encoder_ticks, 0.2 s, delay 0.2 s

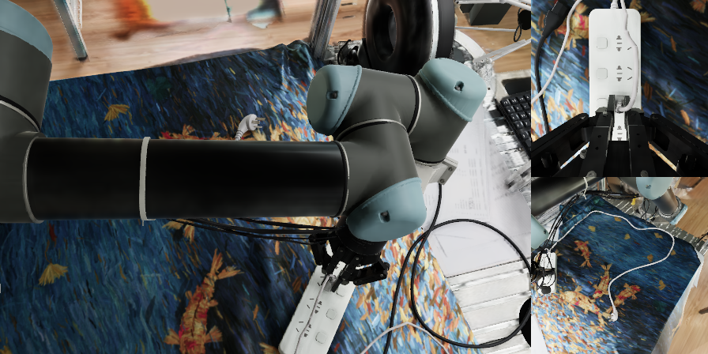R joints -10 -45 51 -81 -111 125, 695 -122 55, -26 -29 -92, -75 66 0, 13. Camera 484 -273 809, 18 42 -89, 97 -24 8
1937,1536,2629,1121,788,3475,13

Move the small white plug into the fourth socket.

1957,1580,2515,1198,793,3495,0
